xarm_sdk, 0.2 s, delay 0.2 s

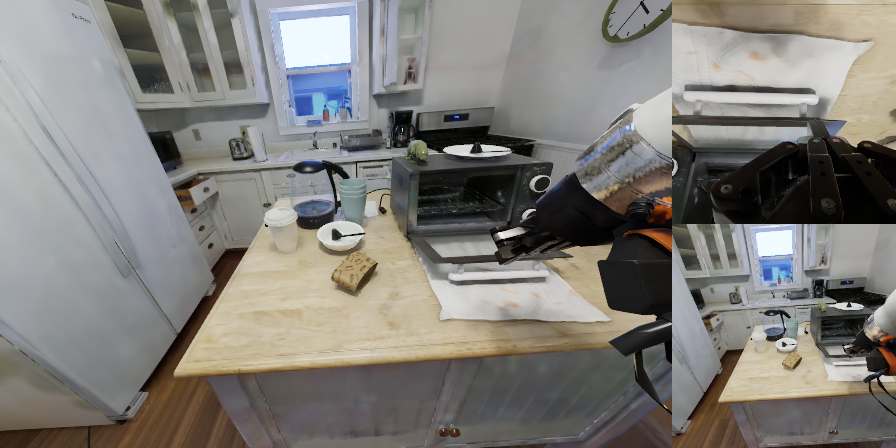R 429 44 134, 43 -33 -84, 60 80 -1, 0. Camera 377 409 350, 71 -53 -46, -63 -78 -7
arm.set_servo_cartesian([428.8, 43.7, 134.2, -179.6, 32.7, 143.6])
arm.set_gripper_position(4)

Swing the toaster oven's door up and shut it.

arm.set_servo_cartesian([453.2, 49.7, 126.9, -179.7, 38.1, 141.3])
arm.set_gripper_position(0)
